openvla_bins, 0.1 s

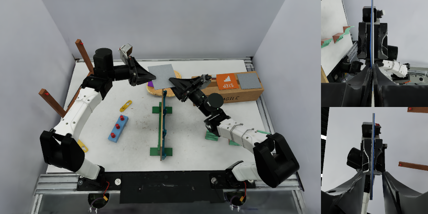R 49 -102 789, -67 -73 17, -20 39 90, 24. L -33 -121 775, 94 -18 31, 22 -40 -89, 3. Camera 959, -2 -51 -86

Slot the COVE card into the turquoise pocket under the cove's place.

132 141 130 122 127 120 67 127 125 120 130 132 125 0
